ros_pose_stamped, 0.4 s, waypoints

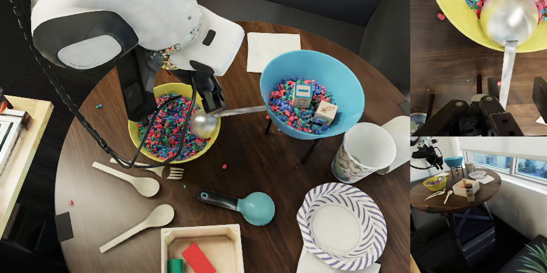R 569 231 136, 31 15 -94, -43 90 0, 35. Camera 606 -112 668, -8 44 -89, 98 17 0
pose: {position: {x: 0.5692, y: 0.2314, z: 0.1360}, orientation: {x: -0.216, y: 0.961, z: 0.038, w: 0.168}}
gripper: {position: 0.0354}

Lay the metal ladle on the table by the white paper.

pose: {position: {x: 0.5824, y: 0.2410, z: 0.1260}, orientation: {x: -0.233, y: 0.957, z: 0.041, w: 0.170}}
gripper: {position: 0.0359}
